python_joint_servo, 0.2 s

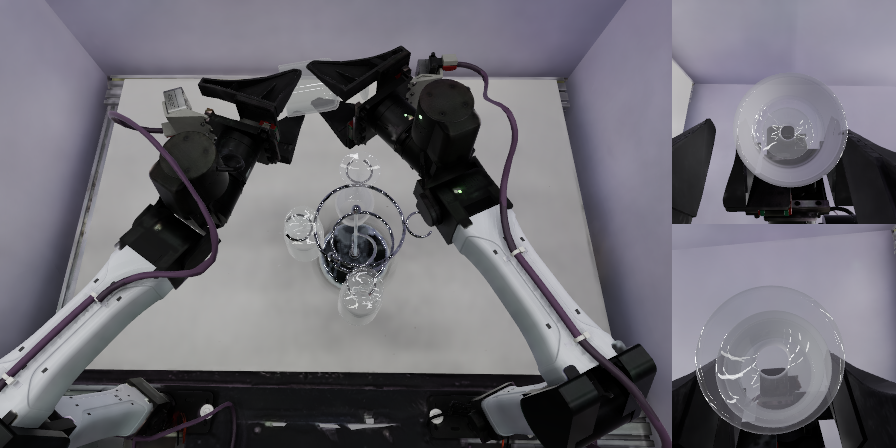R joints 25 95 86 7 -15 90, 442 -9 391, 76 65 -4, -4 -2 -100, 69. L joints -34 86 76 8 -16 -91, 424 35 384, 95 -32 -3, 3 -2 100, 86. Camera 71 -37 850, 35 2 -94, 2 -100 -1
right.servo_j([0.437, 1.659, 1.506, 0.118, -0.262, 1.569])
right.gripper.move(0.069)
left.servo_j([-0.601, 1.504, 1.323, 0.148, -0.274, -1.581])
left.gripper.move(0.086)

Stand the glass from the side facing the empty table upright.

right.servo_j([0.432, 1.658, 1.507, 0.131, -0.270, 1.568])
right.gripper.move(0.050)
left.servo_j([-0.587, 1.537, 1.374, 0.154, -0.256, -1.576])
